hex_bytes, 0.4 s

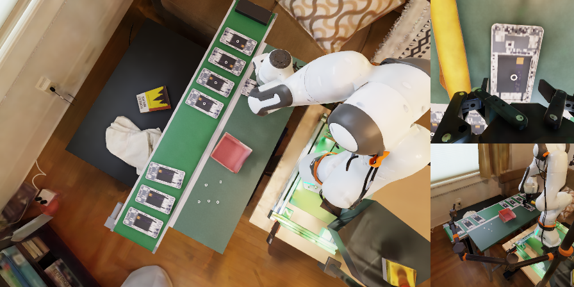R 198 1099 342, 0 100 0, -41 0 -91, 89. Camera 1407, 0 100 10, 100 0 0

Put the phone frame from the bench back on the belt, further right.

826802839800800800000
